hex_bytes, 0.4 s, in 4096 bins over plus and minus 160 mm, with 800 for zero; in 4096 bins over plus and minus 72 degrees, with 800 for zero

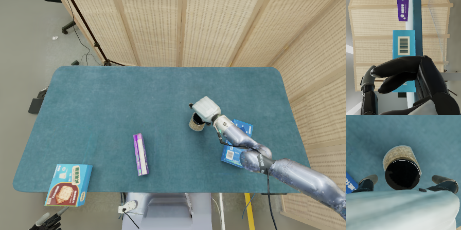R 135 635 242, 2 100 2, -64 0 76, 96, tips 2 77 130, -8 161 133, -17 81 89, -32 82 77, -48 76 69. L -472 715 -157, 43 0 90, 0 100 0, 98, tips 15 71 135, 25 160 139, 39 79 103, 47 79 80, 67 76 77. Camera 741, 1 93 36, 100 -1 0

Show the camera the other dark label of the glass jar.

7F58087F67F78348120337FF7F480680180C7FC8008008008008008008008008007FA7FD7FB800800800000800800800800800800800800800800800800800800800
